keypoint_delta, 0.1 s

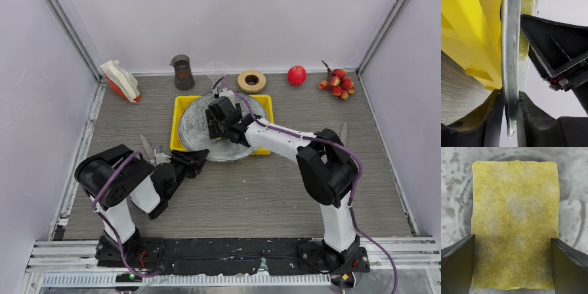R -9 772 524, -18 68 71, 97 2 23, 65. L -77 774 423, 43 19 88, 3 -98 20, 9. Camera 853, -2 87 50, 100 3 0

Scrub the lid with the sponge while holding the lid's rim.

R516450504553499516473496493 L500500500505508496505490499
